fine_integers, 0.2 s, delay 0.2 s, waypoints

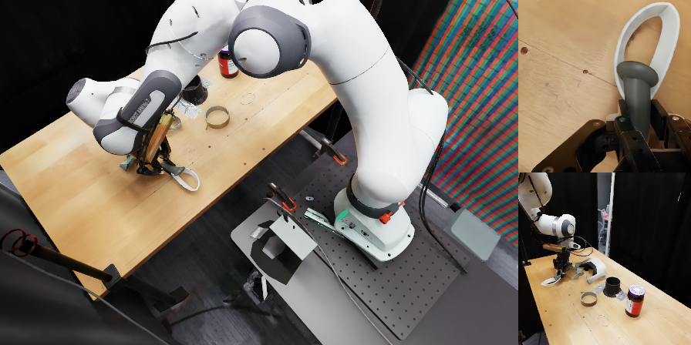R 451 344 34, -29 -24 -93, -50 86 -7, 26. Camera -88 427 913, 36 -29 -89, -64 -77 -1
45075,34377,3442,7106,-26938,2311,2594

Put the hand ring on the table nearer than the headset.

45470,34579,3059,7397,-26978,2175,41
